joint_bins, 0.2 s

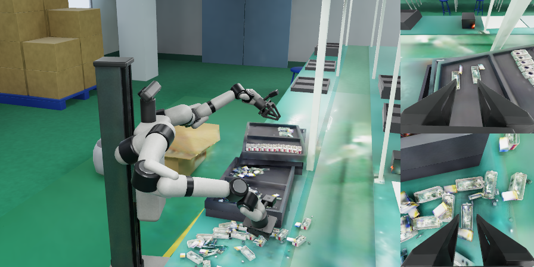R joints -32 80 -32 -117 28 31 -55, 488 -270 29, 17 43 -89, 93 -38 -1, 34. L joints -14 63 32 -88 28 49 -59, 563 566 196, 80 -20 -56, -24 -97 0, 40. Torso joints 360. Base. Camera 433 -1568 875, -12 93 -34, 99 13 0

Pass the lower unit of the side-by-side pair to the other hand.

131 127 127 129 126 126 130 96 139 131 137 111 133 131 120 117 128 128 128 128
